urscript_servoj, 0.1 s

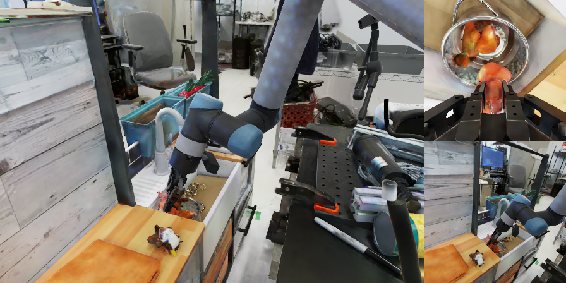R joints -194 -29 104 -176 -68 135, 652 73 108, 27 32 -91, -56 82 12, 20. Camera 312 572 587, 35 -82 -45, -92 -39 0
servoj([-3.3830, -0.5145, 1.8186, -3.0757, -1.1796, 2.3622])
rq_move(195)

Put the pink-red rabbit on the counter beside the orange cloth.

servoj([-3.3566, -0.6155, 1.8408, -3.0090, -1.1856, 2.3900])
rq_move(255)
